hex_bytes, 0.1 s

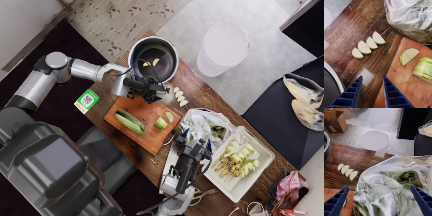R 165 1093 -57, 38 57 73, 88 1 -47, 103. L -4 1207 143, 61 78 -11, -16 -2 -99, 37. Camera 1325, 0 100 6, 100 0 0

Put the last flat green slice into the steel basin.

80080080080080080000080B8208197E9801823A1C
